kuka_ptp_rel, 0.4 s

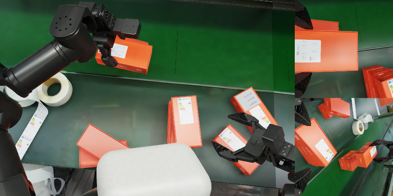R joints 37 -32 -33 -152 -17 45 64, 291 -202 272, 40 71 -58, 87 -50 0, 92. L joints -69 39 -67 -92 -7 41 -83, 533 142 232, 3 -26 -97, -99 13 -7, 87. Camera 116 1 1126, 28 3 -96, 11 -99 0

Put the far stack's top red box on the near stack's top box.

R: PTP_REL {A1 -26.59, A2 -6.54, A3 30.61, A4 0.96, A5 -1.12, A6 14.36, A7 -11.80}
R: GRIP(92.4)
L: PTP_REL {A1 5.92, A2 7.12, A3 -0.28, A4 -27.63, A5 -1.26, A6 17.40, A7 1.29}
L: GRIP(69.2)
